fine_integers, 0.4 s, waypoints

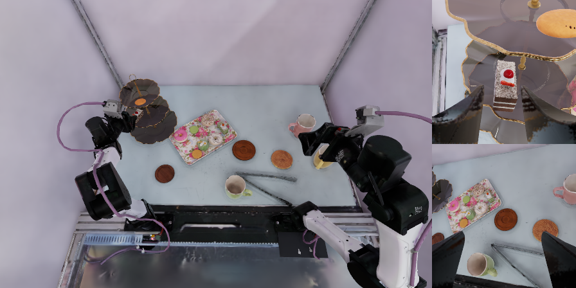R 156 -258 428, 94 20 -26, 12 -94 -31, 84. L 412 409 195, 97 -18 -15, -19 -98 -2, 39. Camera -176 9 951, 51 2 -86, 1 -100 -2
15577,-25800,42764,-22660,1252,-16710,8380,41154,40929,19508,22938,-2365,19683,3919

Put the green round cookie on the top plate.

15578,-25795,42779,-22653,1249,-16713,8380,32929,38197,19261,23699,-2701,18085,6202
